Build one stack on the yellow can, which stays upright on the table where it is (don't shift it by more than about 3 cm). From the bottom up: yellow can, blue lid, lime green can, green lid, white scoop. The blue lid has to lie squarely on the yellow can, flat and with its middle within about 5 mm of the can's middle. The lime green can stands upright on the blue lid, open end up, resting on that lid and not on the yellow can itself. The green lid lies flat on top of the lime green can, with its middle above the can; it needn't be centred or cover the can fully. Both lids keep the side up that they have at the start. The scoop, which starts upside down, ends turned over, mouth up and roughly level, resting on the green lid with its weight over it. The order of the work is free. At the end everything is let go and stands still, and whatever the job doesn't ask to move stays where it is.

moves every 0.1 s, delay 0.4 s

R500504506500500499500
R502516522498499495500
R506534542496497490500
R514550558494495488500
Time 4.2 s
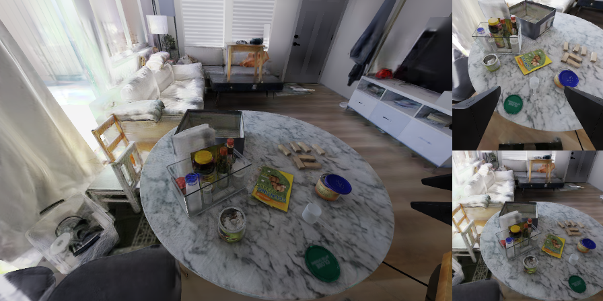C538 R586560295451563560579503561087

R525562567493494488500
R536570567492493490500
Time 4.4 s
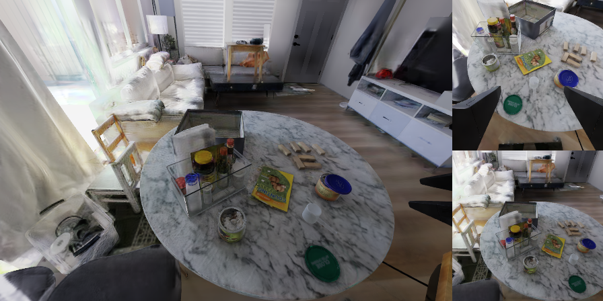C538 R587563298453565560579501561086

R545573560492493493500
R547568548492494496500
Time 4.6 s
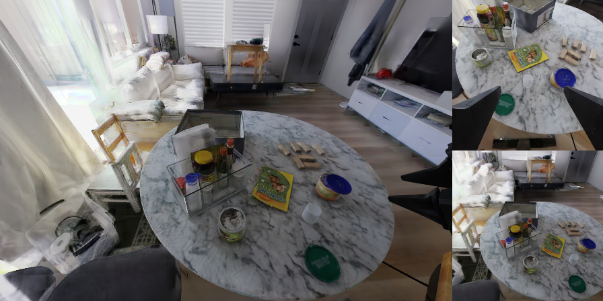C538 R589573309457572555577497564086

R540555534494496498500
R526534519497497499500
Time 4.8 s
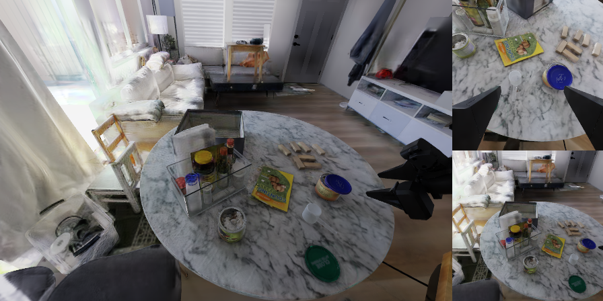C538 R596587323460578548574496567086

R511514507
R502501502
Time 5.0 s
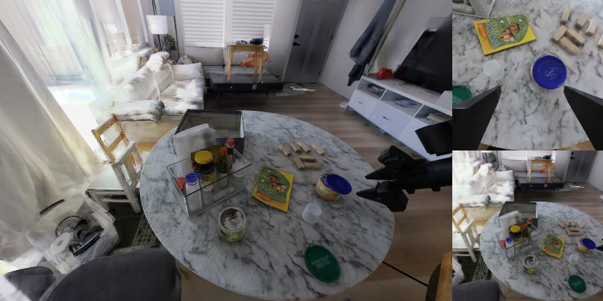C538 R606602333461582542571498571086

hold
hold
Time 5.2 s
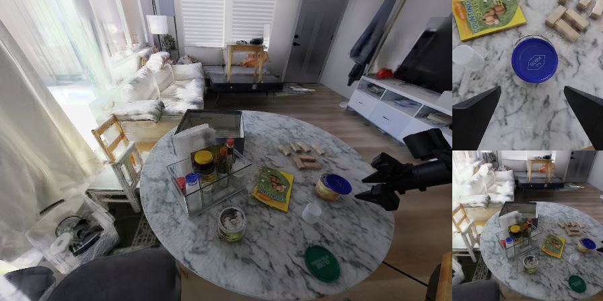C538 R612610337461584538569500572086

hold
hold
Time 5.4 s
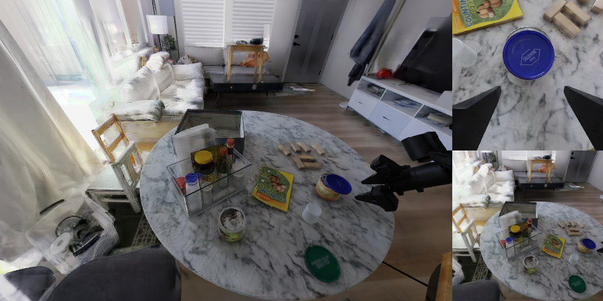C538 R613611338460584538569500572086

R499505500500500501460
R497509501500500501460
R497512500500500500464
R497511500500500500486
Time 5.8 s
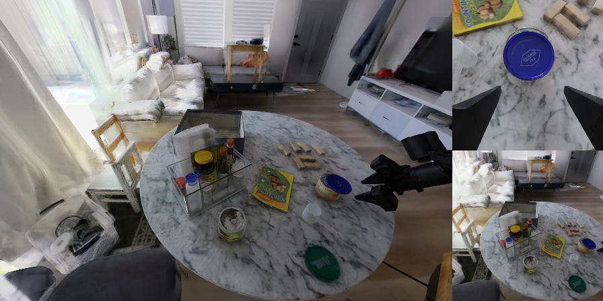C538 R612611338460583538569500573086

R497510500499500500507
R498509501
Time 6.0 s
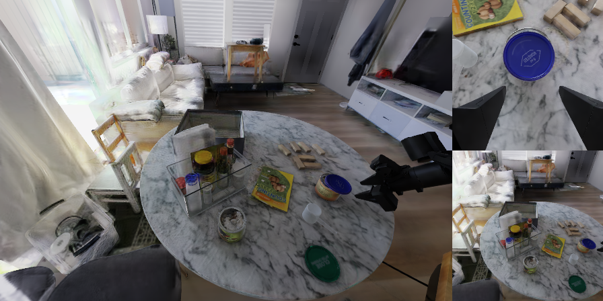C538 R612611338460583538569500573061

R499506500
R498501502
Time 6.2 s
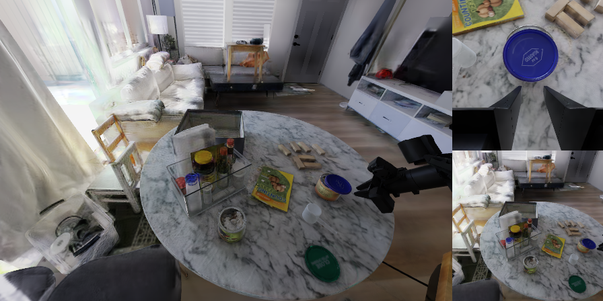C538 R611614338460583539569500573039

R497500503
R496499504
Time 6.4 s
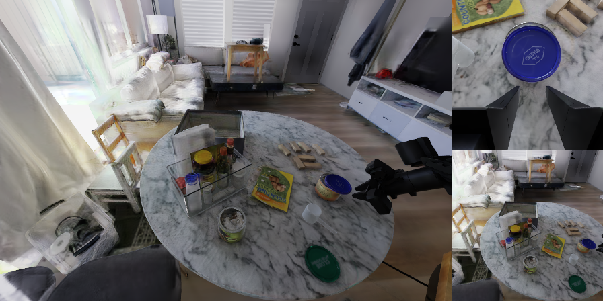C538 R611616338459583538569501573035

R496499504
R496499503
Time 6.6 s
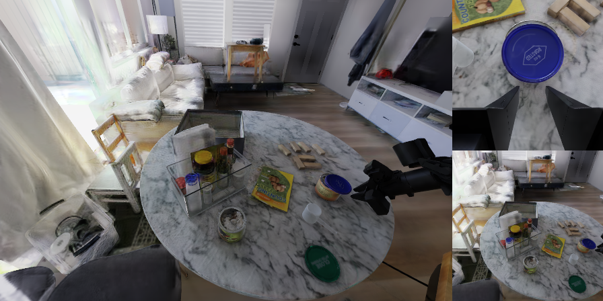C538 R610616338459583538569500573035

R497499503
R498500503
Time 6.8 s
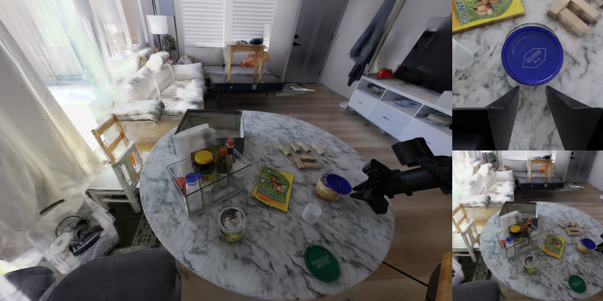C538 R609616339459583538569500573035

R497499503
R496499503
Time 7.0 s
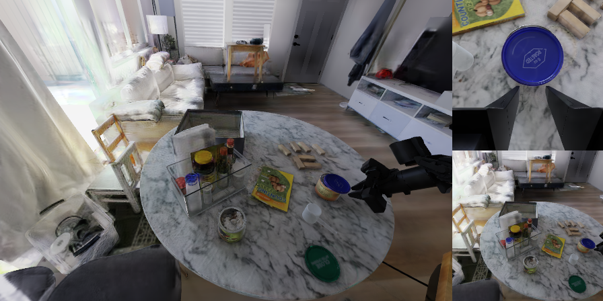C538 R609616340459583538569500573035

R497499503
R497500503
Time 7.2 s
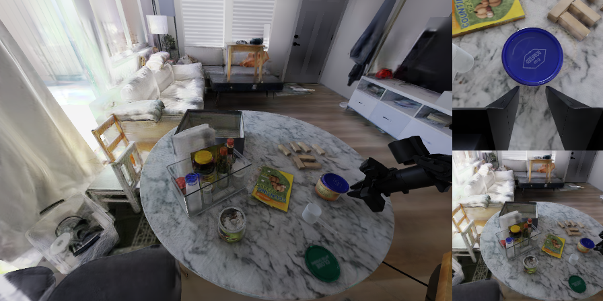C538 R608616340459583538569500573035

R498499503
R498500503
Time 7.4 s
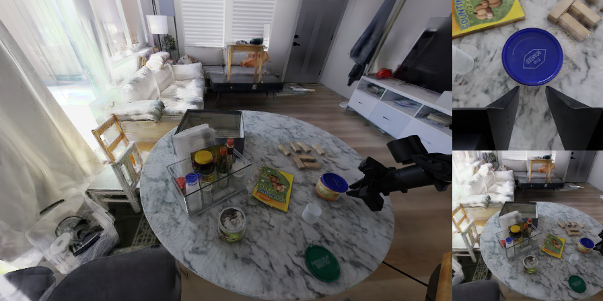C538 R607615341459583538569500573035

R497500503
R497500502
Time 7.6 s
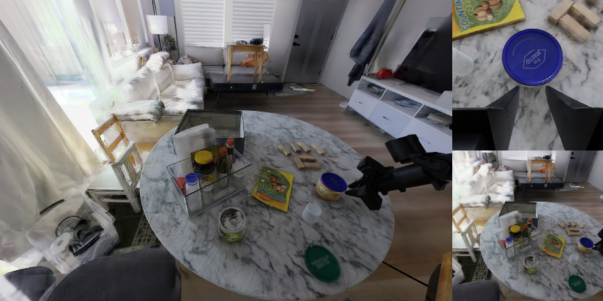C538 R607615341460583538569500573035

hold
hold
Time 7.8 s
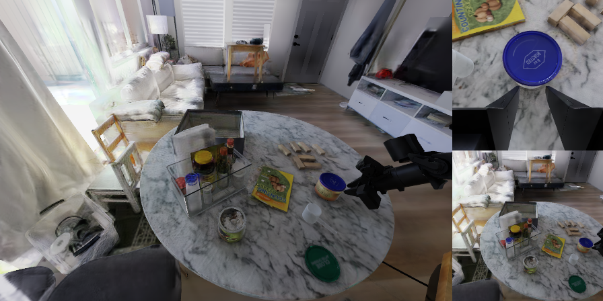C538 R606615342459583538569500573035

hold
hold
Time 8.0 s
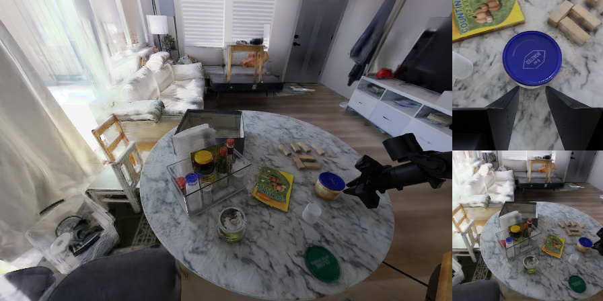C538 R606615342460583538569500573035

R504496497500499500525
R507492495500499500525
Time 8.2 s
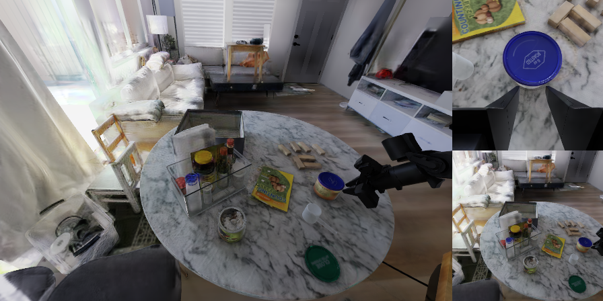C538 R605615342460583538569500573035

R498484494503507502538
R488480494506515504523
R474476491507519506514
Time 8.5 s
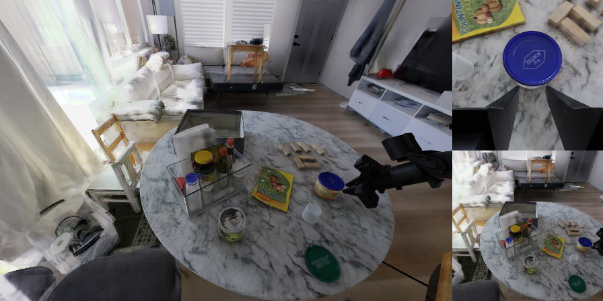C538 R606615342460583537569501573048

R467474488507518506500
R478483492504511504500
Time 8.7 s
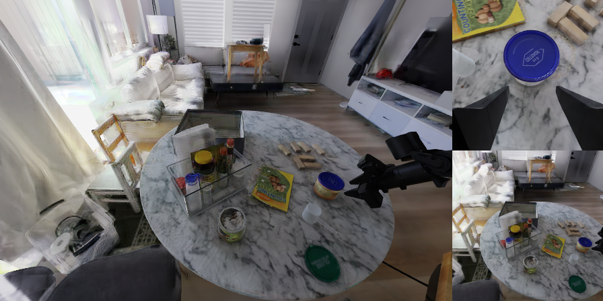C538 R607613341460583538569500572068

R493495497502504502500
R502501500
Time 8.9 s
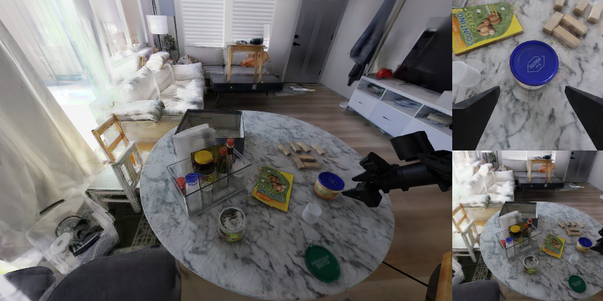C538 R602607340463579549579499561087

hold
hold
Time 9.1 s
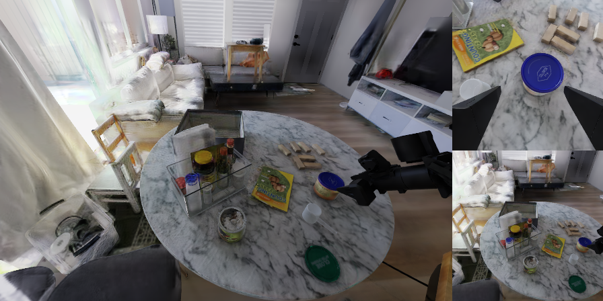C538 R595603338465575556585500553086

hold
hold
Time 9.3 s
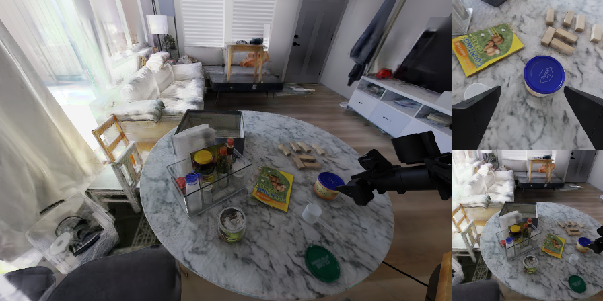C538 R597603338466575556585499553086

R491501500500498500500
R466501500501495500500
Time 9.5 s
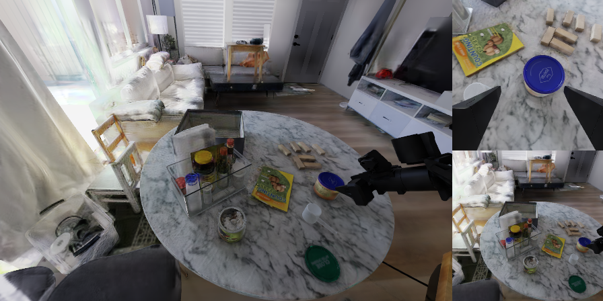C538 R597603338466575556585499553086

R432503497502490501500
R402506489502485502500
R383508476503483503500
R375510460503482504500
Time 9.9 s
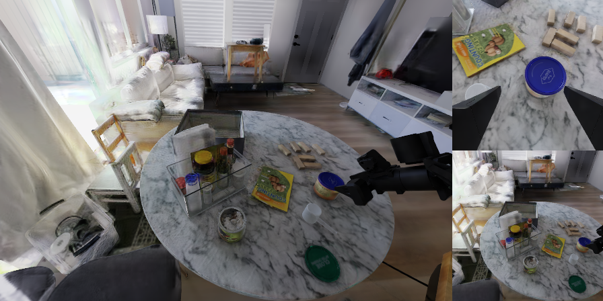C538 R591603338464575555583499556086

R378513446503482504500
R394514440502484504500
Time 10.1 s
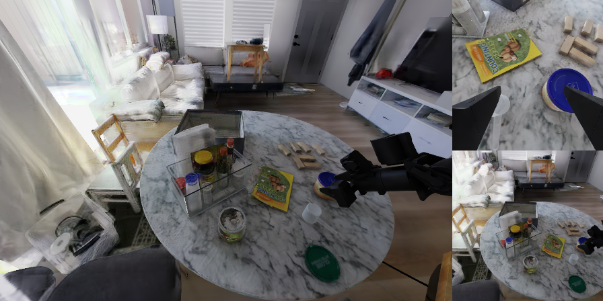C538 R573604336458574553577499563086

R418512445501488503500
R451508463500493502500
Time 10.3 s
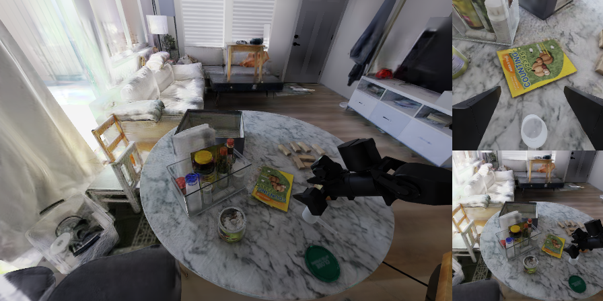C538 R547607329450572548569499573086

R481502485
R497501498
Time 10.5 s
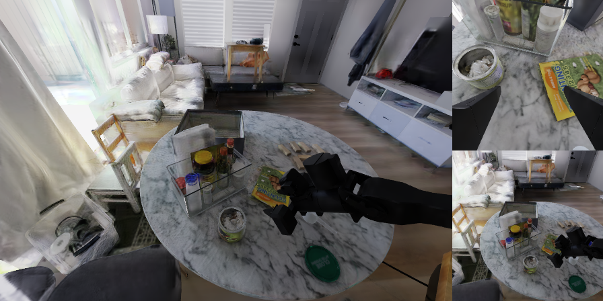C538 R525610316442570543559499581086

hold
hold
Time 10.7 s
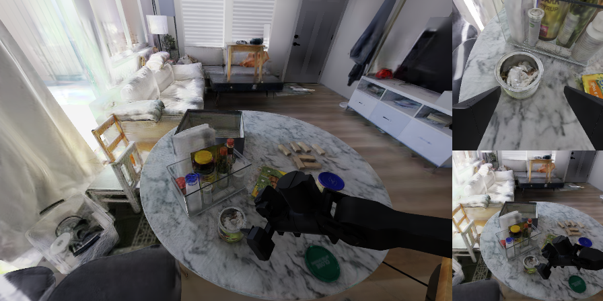C538 R513612307439569539554500584086

hold
hold
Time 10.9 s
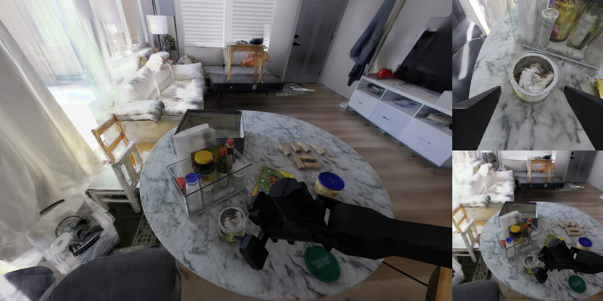C538 R512612307438569539554500584086

R498506502
R495510503
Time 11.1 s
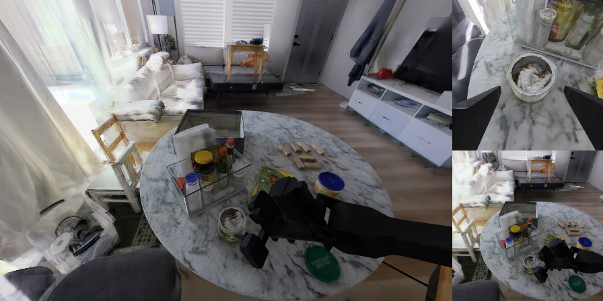C538 R513612307439569539554500584086

R493513504
R492513504
R493512505
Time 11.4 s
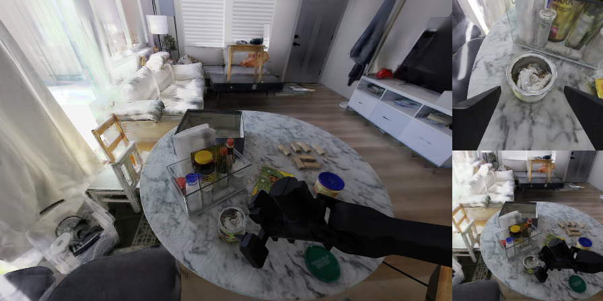C538 R512613308439568539554500584086

R495510504
R496507502
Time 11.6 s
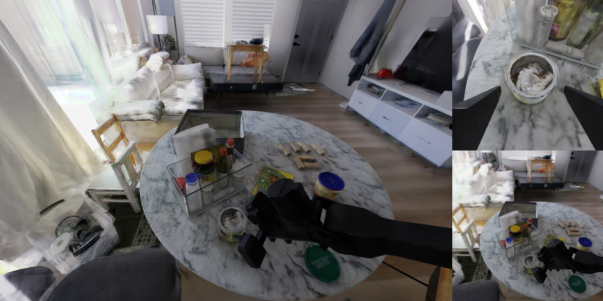C538 R511616308439569539554500584086

R498504501
R499502500500500500474
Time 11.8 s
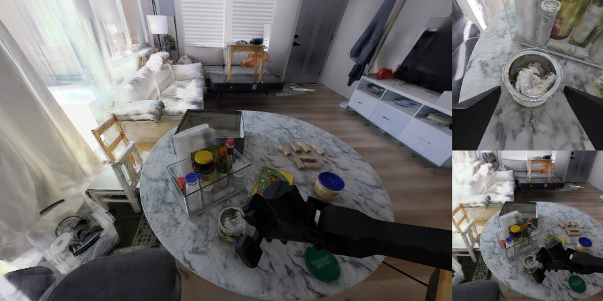C538 R510618309439569539554500584086

R499501500500500500474
R500501499500500500484
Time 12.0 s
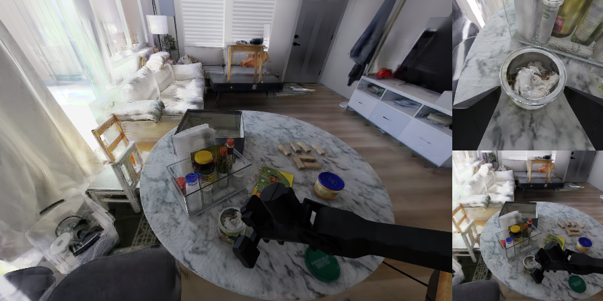C538 R509620310439569539554500584086

R500501500500500500485
R500501500500500500485
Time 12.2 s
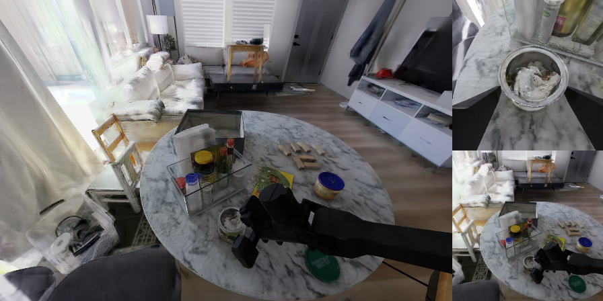C538 R509620310438568539554500584077

R500500500500500500485
R500494500
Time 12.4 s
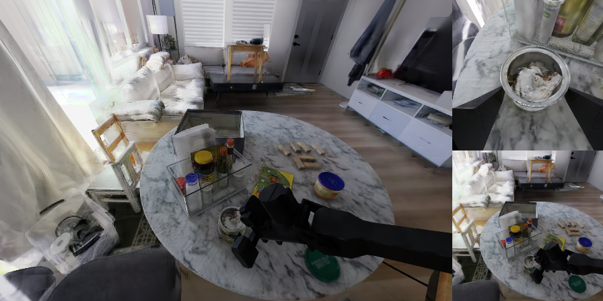C538 R509620310438568539554500584076

R501488500
R508474502500501500490
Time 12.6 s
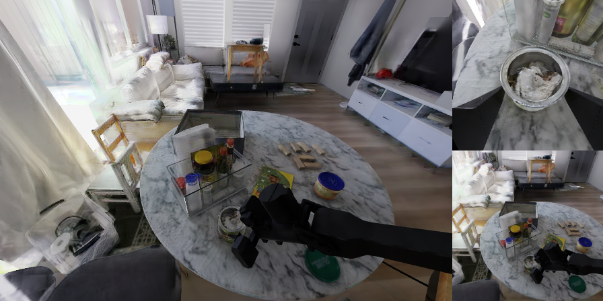C538 R509620310438568539554500584076

R515461506501502500490
R528459512501505500490
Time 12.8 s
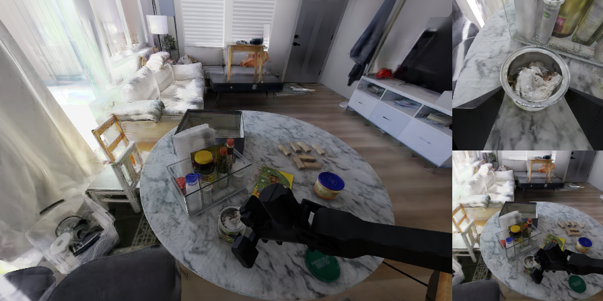C538 R509620310439568539554500584076

R539464516500507501490
R535475514500506500490
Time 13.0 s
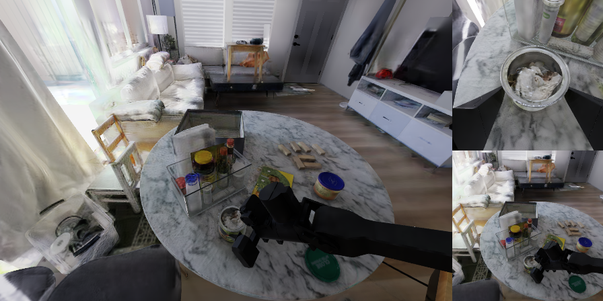C538 R510617310439569539554500584076

R526482510500504500490
R512489504
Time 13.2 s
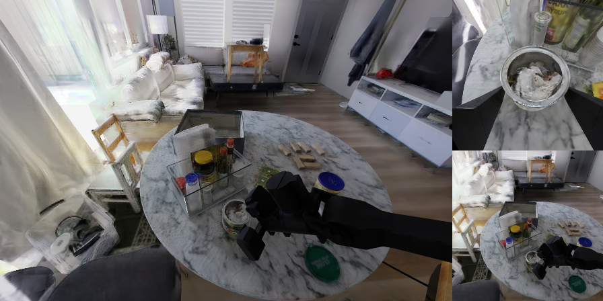C538 R514607312440569541557500582076

R503496501
hold
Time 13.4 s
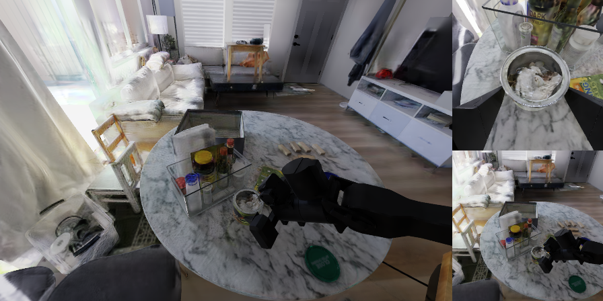C538 R523602316443569545561500579076

hold
hold
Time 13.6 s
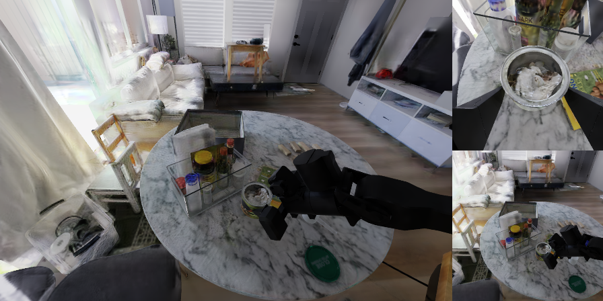C538 R526599317443569545562500578076

hold
R509499507500502500490
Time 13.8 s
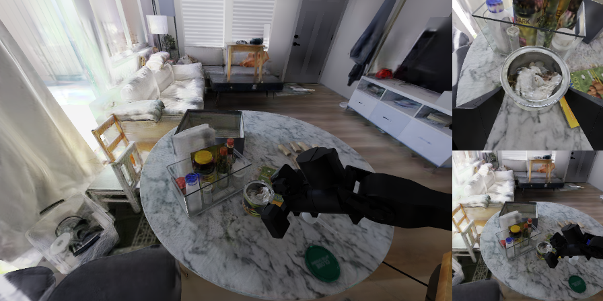C538 R526599317443569546563500578076

R534500526500508500490
R566501546500515500490
R594503558500522500490
R612505555500525500490
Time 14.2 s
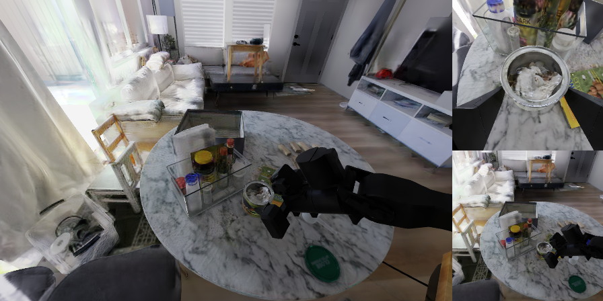C538 R526599317443569545563500578076

R619505545500526500490
R611505530500523500490
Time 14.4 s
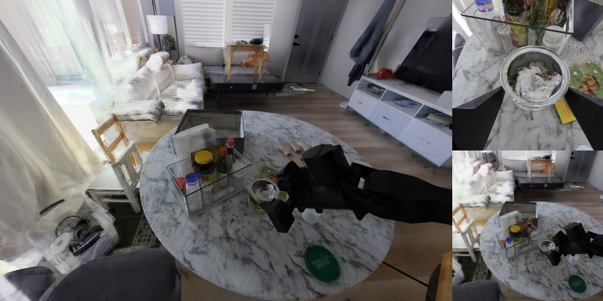C538 R534599323446569549567500574076

R590505517500519500490
R555504506500512500490
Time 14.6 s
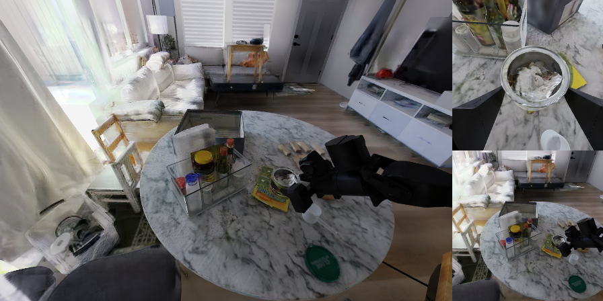C538 R560600338457569559581500559076

R522501501500505500490
R504499500
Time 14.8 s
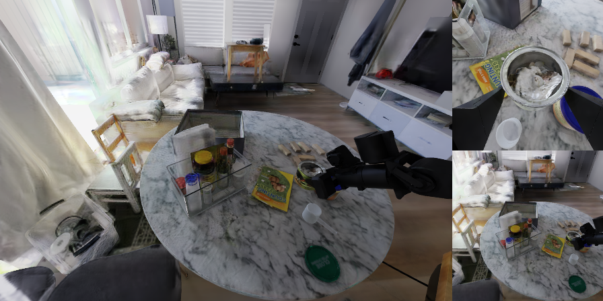C538 R584601345469569566590500543076

R499499500
hold
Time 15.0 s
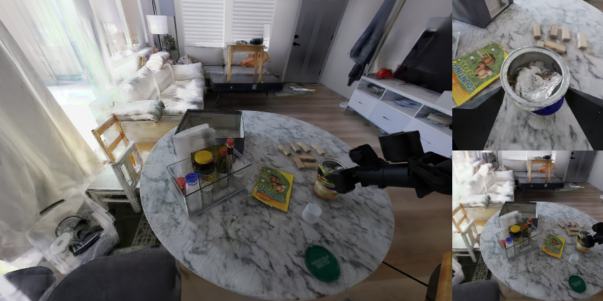C538 R597602346475569568594500534076

hold
hold
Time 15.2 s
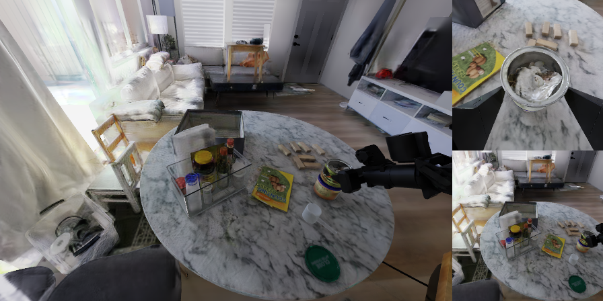C538 R598602346476569568594500534076

R500503500
R500503500
